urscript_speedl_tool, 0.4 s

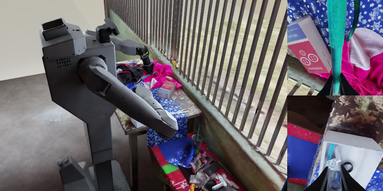R -25 1176 1457, 3 100 -3, -64 5 77, 18. L 59 1090 1913, 33 94 -4, -65 26 71, 10. Camera 1437, 0 56 83, 100 0 0

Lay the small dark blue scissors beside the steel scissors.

speedl(in_tool([-0.002, 0.010, 0.029, 0.00, 0.00, 0.00]), a=5) # right
rq_move(205) # right
speedl(in_tool([0.000, 0.000, 0.000, 0.00, 0.00, 0.00]), a=5) # left
rq_move(255) # left
